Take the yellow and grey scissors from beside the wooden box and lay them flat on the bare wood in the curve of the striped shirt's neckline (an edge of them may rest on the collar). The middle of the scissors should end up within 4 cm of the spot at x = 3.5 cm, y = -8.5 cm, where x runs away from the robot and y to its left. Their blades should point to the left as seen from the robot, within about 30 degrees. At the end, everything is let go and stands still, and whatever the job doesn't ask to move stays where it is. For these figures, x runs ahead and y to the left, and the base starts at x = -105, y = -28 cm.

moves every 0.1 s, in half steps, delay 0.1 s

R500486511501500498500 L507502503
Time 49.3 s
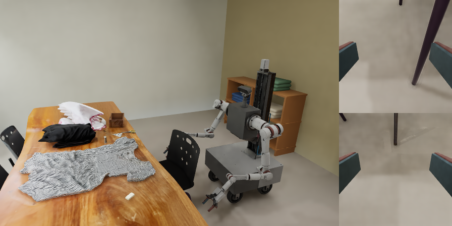C521 R481834791428565475466498594078e618794846 L568842603429564472463499593078e708796654 E500519

R503476525500502494500 L515502506
R503454542502504488500 L526506510
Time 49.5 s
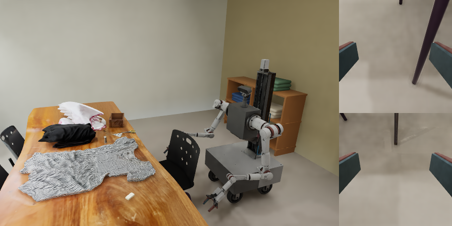C521 R482832791429567476466499594078e618794847 L569842604429565472463500593078e710796654 E500519

R503438553504506484500 L532506512
R498418566505508481500 L544510513
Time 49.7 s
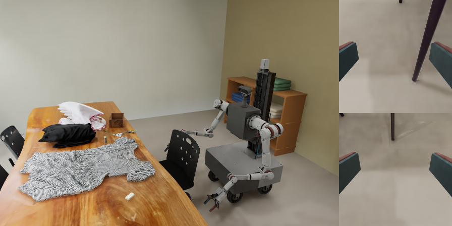C521 R483828796433571478468499595078e615793848 L572843605429565472463500593078e713796655 E500519

R502410574506508474500 L553514514
R501402575507510471500 L561516504
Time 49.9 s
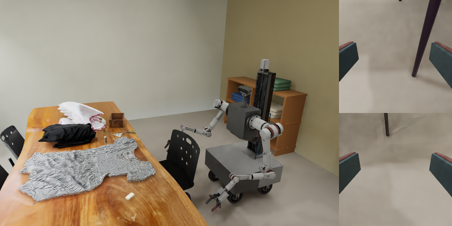C521 R484820804439577482471500596078e608790849 L576844607429564472463499593078e717796657 E500519

R501402575506512468500 L564516494
R499400575506512468500 L559514480
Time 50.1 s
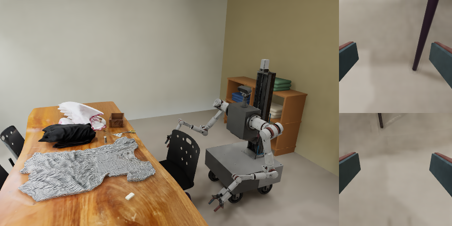C521 R485810811448584486475501597078e597786849 L582846607429564472463499593078e723795658 E500519

R499402575508512469500 L552512470
R499404570506510472500 L541506464
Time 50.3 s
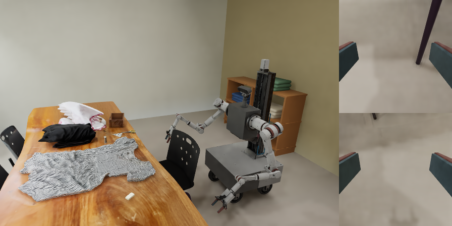C521 R485801819459591491479501598078e586779849 L588848605429565472463499593078e729794657 E500519

R500406568505508476500 L534506466
R501420560503506480500 L527502469
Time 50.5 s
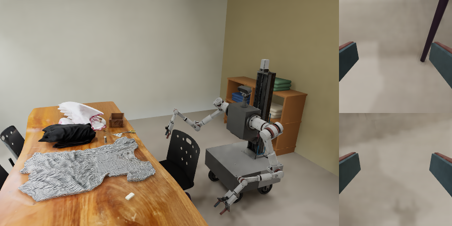C521 R485791827468594494484500599078e575771850 L592849602429565472463499593078e733793654 E500519

R502432550501504485500 L521502474
R503450537502504490500 L514502480
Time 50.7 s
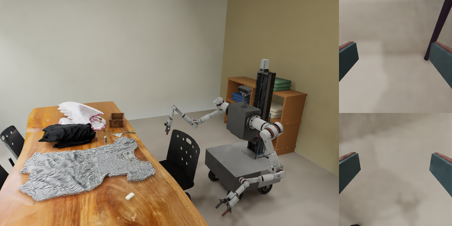C521 R485783832474596496486500599078e569764851 L595849599429565472463499593078e735792651 E500519

R502462529500502494500 L510500485
R503480514 L505498491
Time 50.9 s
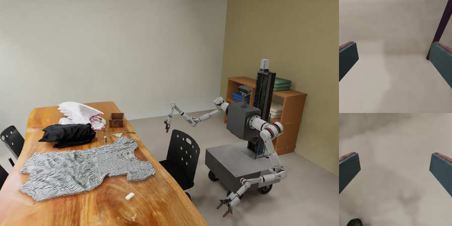C521 R486779836477597498487499599078e566761852 L596849597429564472463499593078e736791650 E500519

R502494507 L501498496
hold
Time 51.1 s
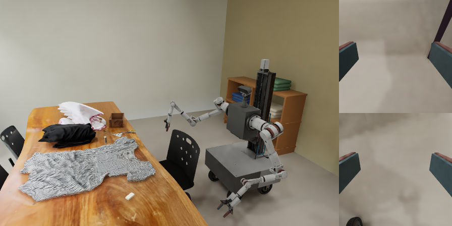C521 R485777837477597498488499599078e564759853 L597849596429565472463499593078e737791649 E500519

L499496497
hold
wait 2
